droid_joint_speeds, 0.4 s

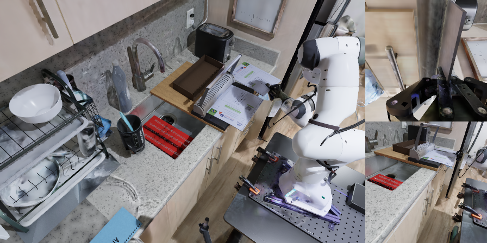R joints -54 41 -15 -134 144 87 -81, 356 -507 155, 88 -48 0, 0 0 100, 3. Camera 157 654 1074, 38 -52 -77, -81 -59 0

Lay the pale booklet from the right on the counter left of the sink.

[0.03, -0.21, -0.03, -0.10, -0.03, 0.09, 0.04, 1.00]
